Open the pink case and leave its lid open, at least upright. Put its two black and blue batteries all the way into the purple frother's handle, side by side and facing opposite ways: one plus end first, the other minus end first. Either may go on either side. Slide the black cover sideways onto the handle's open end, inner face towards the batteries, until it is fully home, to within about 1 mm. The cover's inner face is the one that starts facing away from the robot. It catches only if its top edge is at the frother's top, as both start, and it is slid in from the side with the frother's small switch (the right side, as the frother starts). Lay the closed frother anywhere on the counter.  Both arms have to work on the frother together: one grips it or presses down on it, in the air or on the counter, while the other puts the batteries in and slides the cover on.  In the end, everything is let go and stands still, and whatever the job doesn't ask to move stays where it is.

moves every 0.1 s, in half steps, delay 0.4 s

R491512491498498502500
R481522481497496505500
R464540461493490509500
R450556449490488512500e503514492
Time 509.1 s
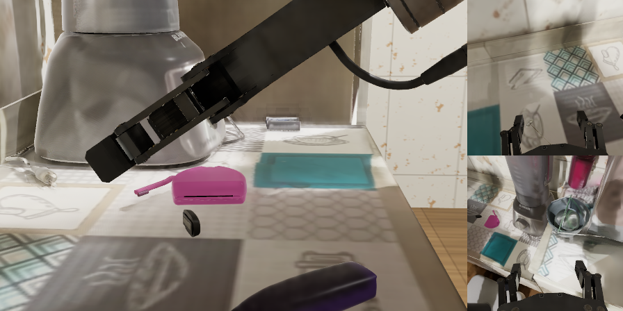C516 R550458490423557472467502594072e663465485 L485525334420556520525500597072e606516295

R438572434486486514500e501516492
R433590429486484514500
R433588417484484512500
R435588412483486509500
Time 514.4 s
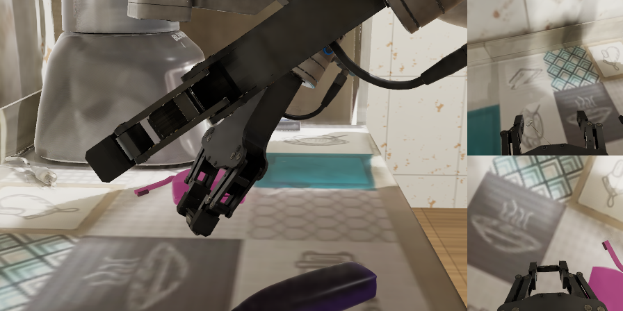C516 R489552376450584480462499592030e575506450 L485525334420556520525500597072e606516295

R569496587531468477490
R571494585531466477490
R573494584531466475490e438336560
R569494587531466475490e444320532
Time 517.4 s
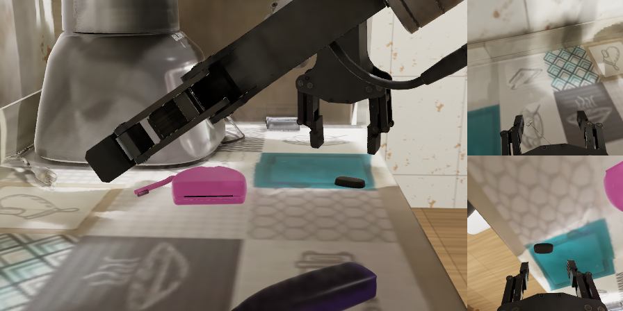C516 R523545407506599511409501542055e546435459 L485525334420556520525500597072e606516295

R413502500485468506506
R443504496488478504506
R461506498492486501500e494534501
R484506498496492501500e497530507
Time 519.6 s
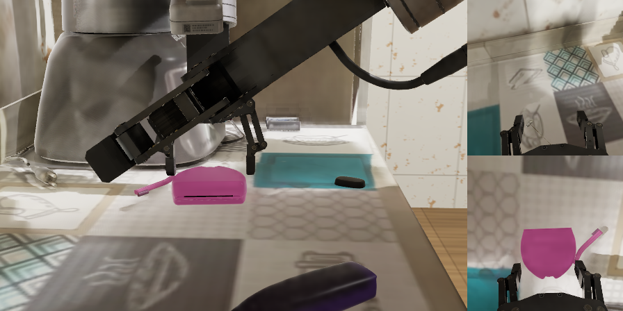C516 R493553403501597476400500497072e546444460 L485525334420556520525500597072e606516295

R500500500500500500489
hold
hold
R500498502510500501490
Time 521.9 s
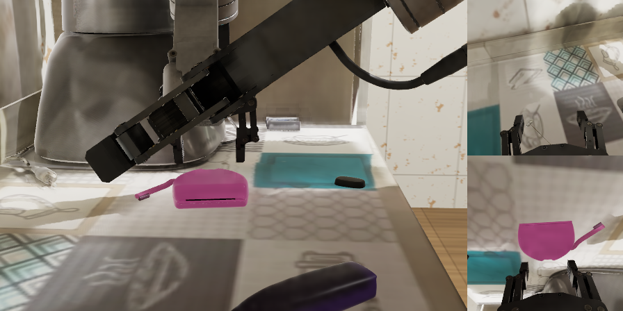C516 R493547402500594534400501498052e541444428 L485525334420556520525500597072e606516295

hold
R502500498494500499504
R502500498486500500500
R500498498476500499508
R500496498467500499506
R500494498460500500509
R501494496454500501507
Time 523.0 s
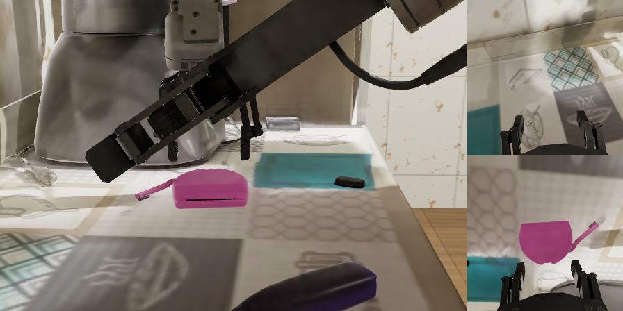C516 R493546401500600502400500497065e543444449 L485525334420556520525500597072e606516295

R501500496490500499500
hold
hold
R501500496
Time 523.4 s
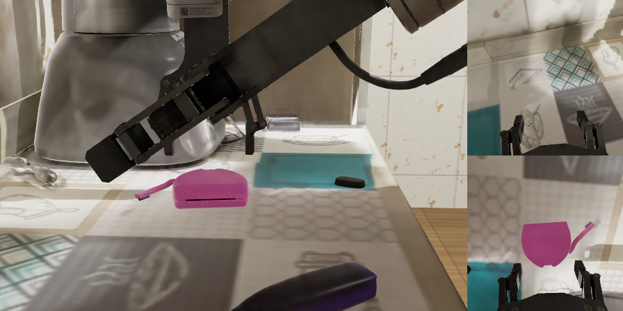C516 R493546401500598482400500497071e546447461 L485525334420556520525500597072e606516295

R501500496
hold
hold
hold
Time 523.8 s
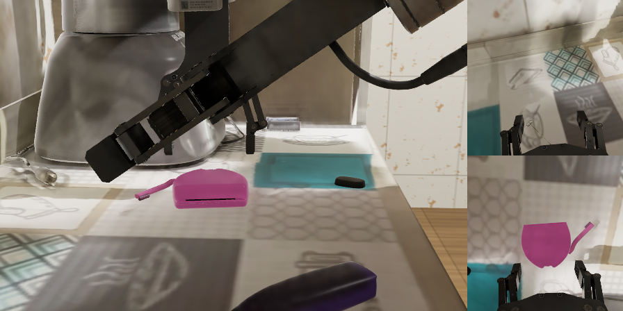C516 R493546401501598481400500498072e547448463 L485525334420556520525500597072e606516295

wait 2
R500512498500498500500
R499524496500494502500
R500530498
R500528502
R500524502
R500522500
R500514500500498500483
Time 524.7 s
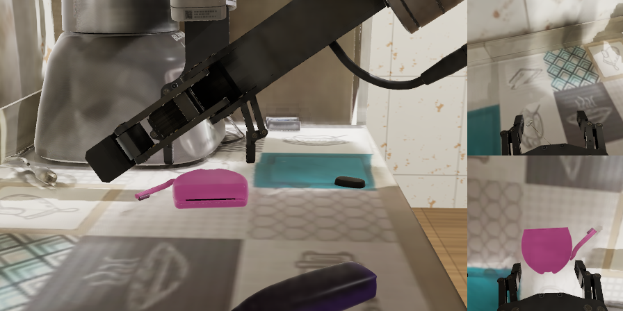C516 R493549400501598480400500495072e546450462 L485525334420556520525500597072e606516295

R500506502500498500483
R499502504502500500486
R499502504502500500486
R501502504502500500486
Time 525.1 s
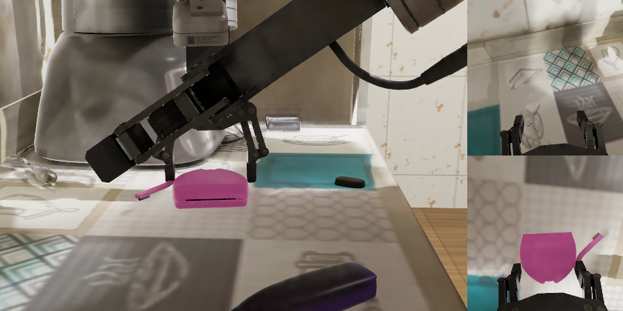C516 R493553399501598480400500495070e546452461 L485525334420556520525500597072e606516295

R501502506
R501502504
R501502504
R501502504
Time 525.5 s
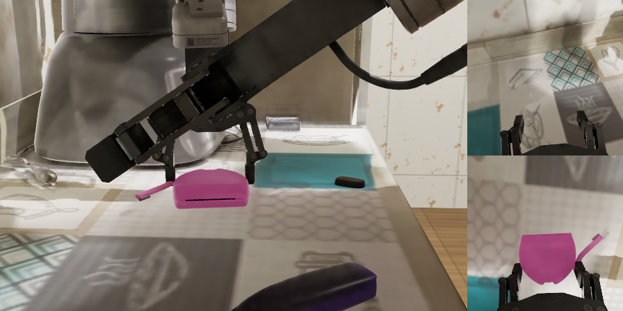C516 R493553399501598480400500494069e545452459 L485525334420556520525500597072e606516295

R501502504
R501502504
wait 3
R500498502510500501490
R500494502520500501490
R500490498531498502490
R499486496537498503490
R499482492539498504490
R497480490539500504490
R496480488537498503490
R496482486537498503490
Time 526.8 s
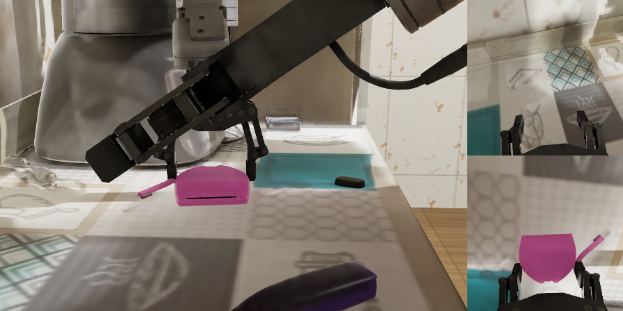C516 R494552401500600502400500495069e543449450 L485525334420556520525500597072e606516295

R494486489531500504490
R496490488523498503490
R497494492510498503490
R510506482
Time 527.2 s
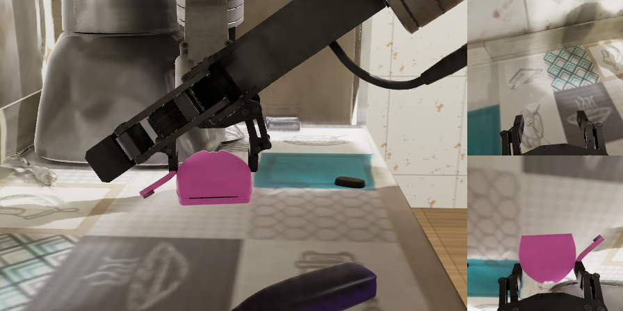C516 R494549401499595531400501495069e541447433 L485525334420556520525500597072e606516295

R505500491
R503500493
R501500494
hold
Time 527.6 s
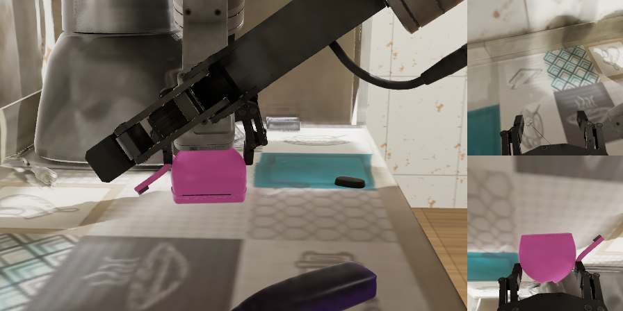C516 R493547400497591541400499494069e542449425 L485525334420556520525500597072e606516295

hold
hold
hold
hold
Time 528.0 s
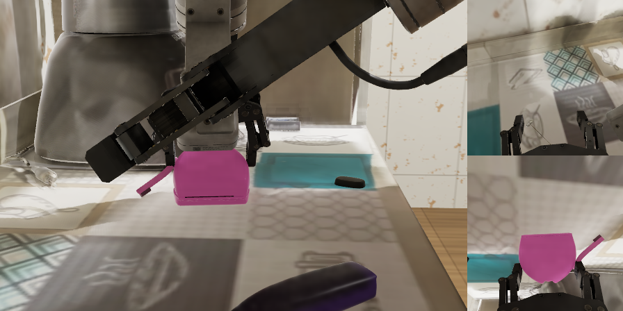C516 R493547399497591541400499494069e542449425 L485525334420556520525500597072e606516295

R500500500500500500514
R500498502
R499496518492500499500
R499494533484500498500
R496496541467502497488
R499502535453500497488e512488636
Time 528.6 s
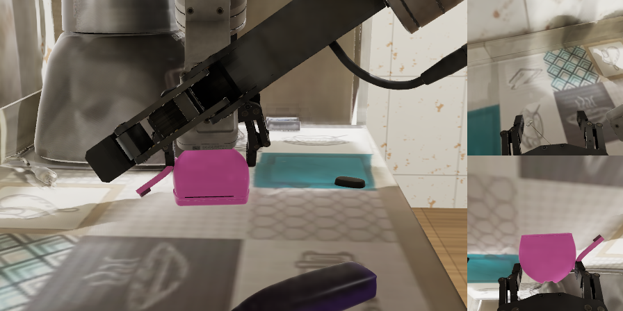C516 R493547399497591540400499494071e542449428 L485525334420556520525500597072e606516295

R499508533451502497476e521502630
R499510524453500497482
R503514508467500497474
R504512501484502498482
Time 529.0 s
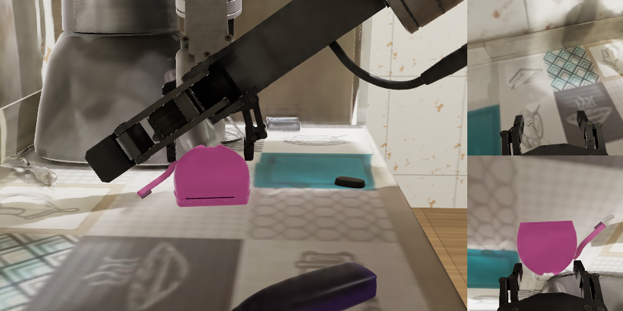C516 R493548405499598518400500494062e542448444 L485525334420556520525500597072e606516295

R506492483492500499489
R503474481
R502460471
R501456465
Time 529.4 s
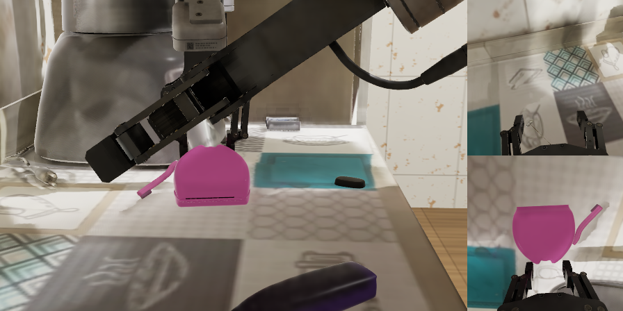C516 R492550408500600494400499494031e546449461 L485525334420556520525500597072e606516295

R504462455
R503468449
R505478439
R503488437
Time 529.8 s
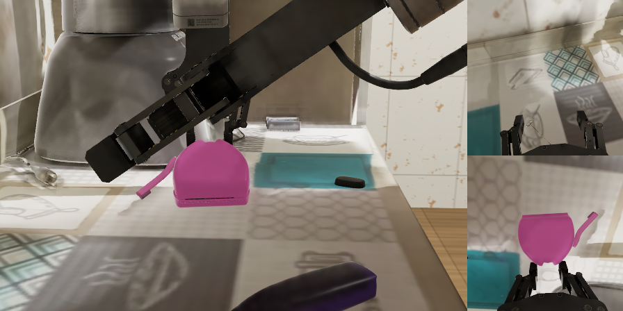C516 R493544403500600493400500495029e545448460 L485525334420556520525500597072e606516295

R505500439
R506510441
R506526447
R505536453
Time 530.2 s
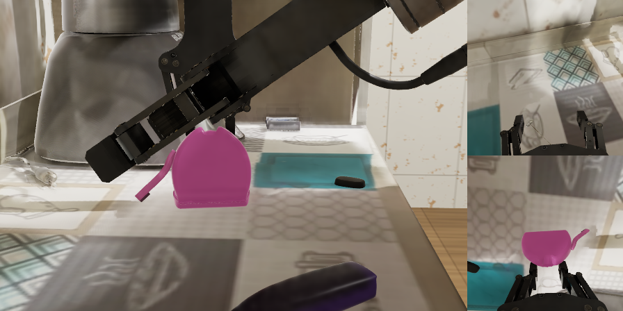C516 R494539392500600493400499494029e544447453 L485525334420556520525500597072e606516295

R505542467
R504544475
R504542485
R505538491
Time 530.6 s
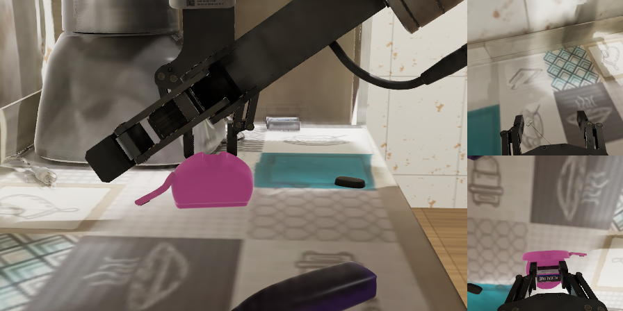C516 R494543382500600493400499494029e542450445 L485525334420556520525500597072e606516295

R504508497
R502478500
R498468525502500500511
R495472551504500499511
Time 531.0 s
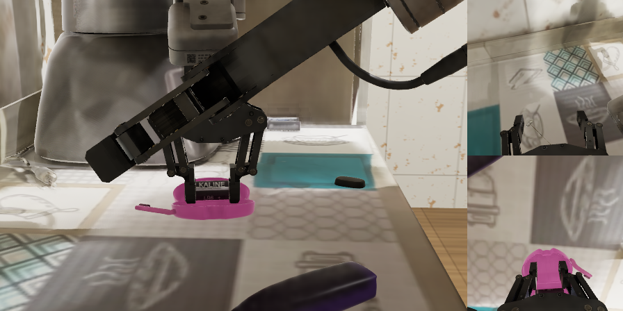C516 R494551378500600492400500495029e542454441 L485525334420556520525500597072e606516295

R494486572506500501522e507492551
R493496578506500501516e510496555
R500500559502502498516
R500500542502500500509
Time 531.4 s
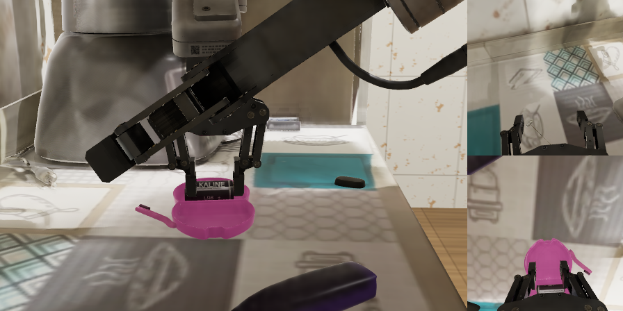C516 R495547382501600493400500494038e542453444 L485525334420556520525500597072e606516295

R499500522502498502505
R499500508
hold
hold
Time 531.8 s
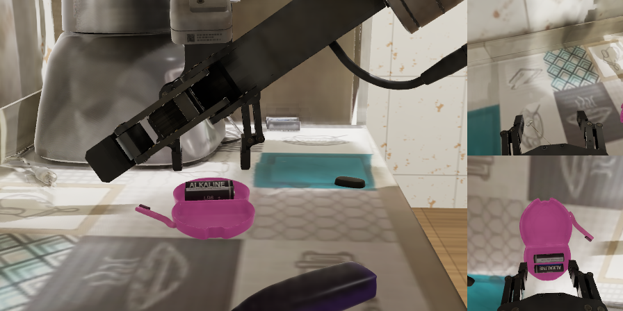C516 R494546395500600496400500494059e543452452 L485525334420556520525500597072e606516295

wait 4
R499510496
R499520492
R501526492500498498500
R501528494
R502526498500498500496
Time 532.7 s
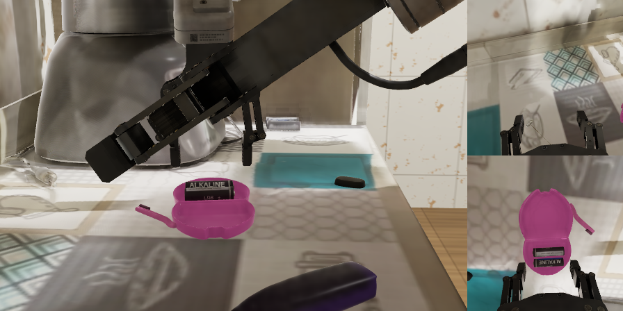C516 R493547396499600497400499494059e543452453 L485525334420556520525500597072e606516295

R502524498
R502514500500500498476
R502506500500500498477
R504504499500500500486
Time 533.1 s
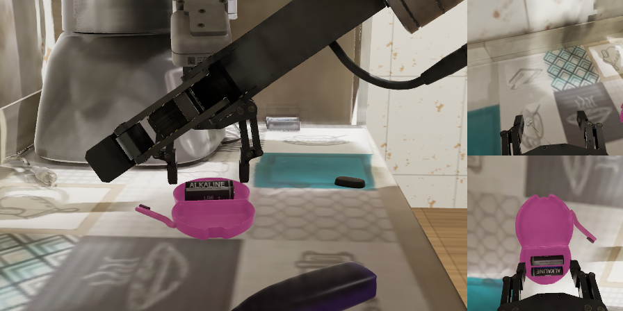C516 R493552395500600496400499492059e543454451 L485525334420556520525500597072e606516295

R504504499500500500488
R504504499500500498488
R504504499500502498488
R504504499
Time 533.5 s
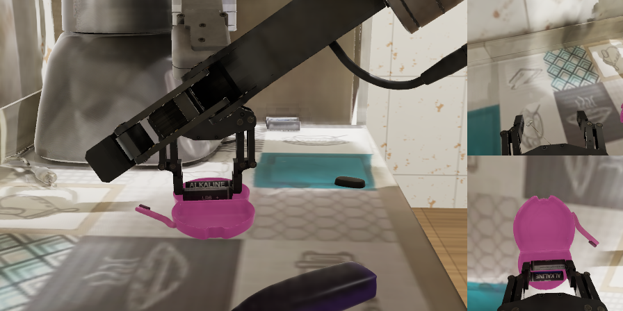C516 R493553395500600496400499492048e543455450 L485525334420556520525500597072e606516295

R504504499
R504502499
R504502499
R504504499
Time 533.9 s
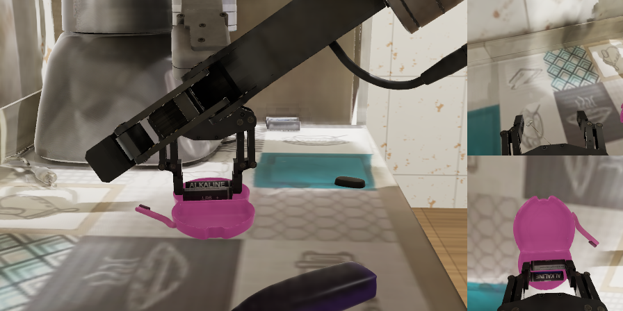C516 R493553395500600496400500493048e543455451 L485525334420556520525500597072e606515294

R504504499
R504502499
R504502499
R504504499
R504504499
R504502499
R504502499
R504504499
R504488499498502500490 L504504501497510496500
R504474499498506500490 L509508505495520493500
R506462497493516505490 L514512502490536487500
R512456496489526508490 L521516505485550482500e448412376
R534474495483540509490 L522518499479558481500e428378367
R553492488479550511490 L524520501477562479500
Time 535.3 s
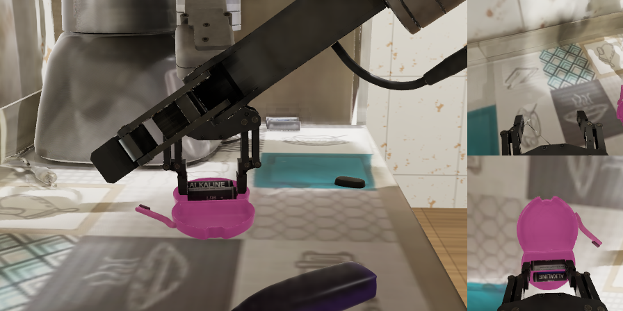C516 R494551395500600496400500495048e544455454 L486526336423559526532501595072e603511287

R569502488477552511490 L524522499475562479500
R572502483475550512490 L522520499473562484500
R570500494476558514490e570572565 L522520501468562486500
R581502498474568514490e590596562 L523520505466562489500
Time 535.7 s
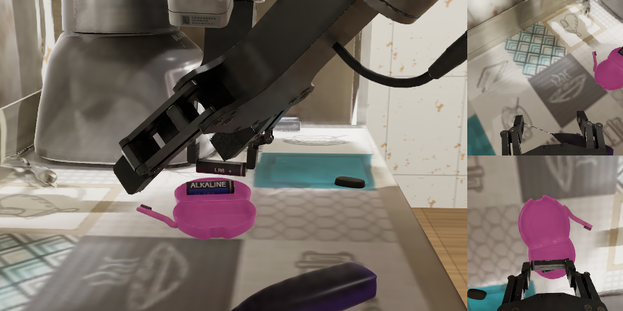C516 R499546394489599488403492524047e549459464 L493530339450573547569501572072e591494269

R593504501472576514490e601602558 L522516509469562492500
R602504505472584514490e604596552 L522516511467562495500
R603506513473582512490e601586542 L522516513469564496500
R600508518477578507490e591576529 L522514515475566498500e438460531
